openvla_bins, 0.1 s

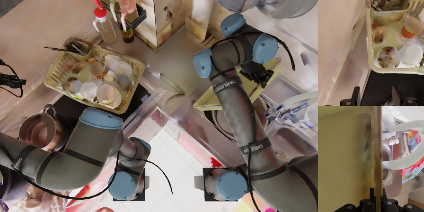R 404 -85 876, 60 54 59, 56 25 -79, 8. L -593 -110 944, 19 -9 98, 93 35 -15, 49. Camera 1218, -4 -30 -95

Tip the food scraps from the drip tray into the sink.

133 131 121 121 132 127 1 128 128 128 128 128 128 141
